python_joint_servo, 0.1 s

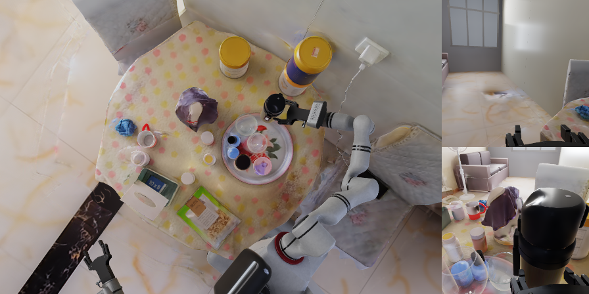R joints -14 75 -53 -50 -71 -83 94, 292 -540 198, 78 29 -55, 36 -93 1, 62. L joints -11 -119 50 85 110 57 -120, 515 320 213, 92 -28 -28, -28 -96 5, 63. Camera 305 -203 1534, 6 -6 -100, -78 -63 -1
right.servo_j([-0.247, 1.302, -0.928, -0.878, -1.235, -1.447, 1.634])
right.gripper.move(0.062)
left.servo_j([-0.190, -2.069, 0.869, 1.486, 1.927, 0.992, -2.088])
left.gripper.move(0.063)

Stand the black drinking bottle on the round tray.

right.servo_j([-0.281, 1.271, -0.909, -0.775, -1.196, -1.581, 1.506])
right.gripper.move(0.021)
